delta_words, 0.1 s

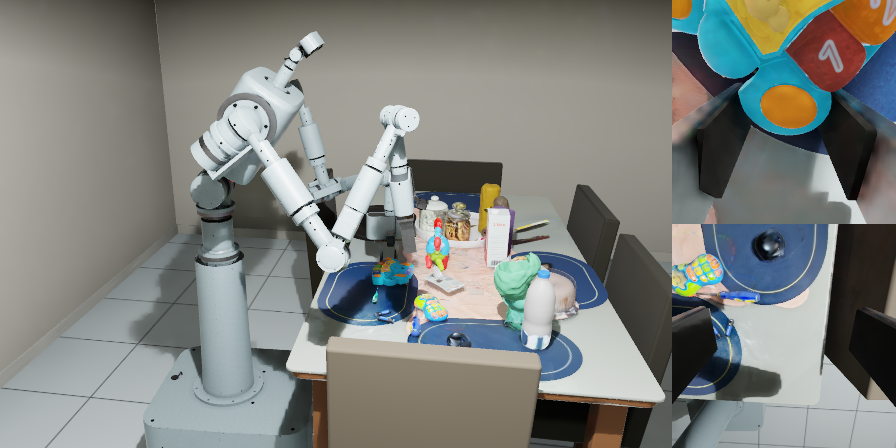R 181 534 1348, 18 98 0, -11 2 -99, 88. L 183 831 1895, 0 100 -1, -100 0 -4, 43. Base. Camera 853, 0 34 94, 100 0 0

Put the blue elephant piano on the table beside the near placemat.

R right 0 L left 1 up 5 away 1 tipaway 0 close 19 B500500500
